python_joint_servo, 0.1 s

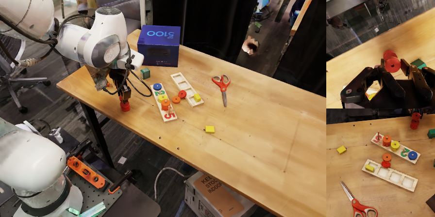R joints 17 -14 -4 -154 0 140 33, 388 93 71, -3 0 -100, 35 94 -1, 36. Camera 20 -427 698, 50 43 -75, 65 -76 0
arm.servo_j([0.302, -0.248, -0.075, -2.689, -0.006, 2.437, 0.584])
arm.gripper.move(0.036)

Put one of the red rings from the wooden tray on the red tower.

arm.servo_j([0.300, -0.224, -0.070, -2.721, -0.013, 2.513, 0.601])
arm.gripper.move(0.000)
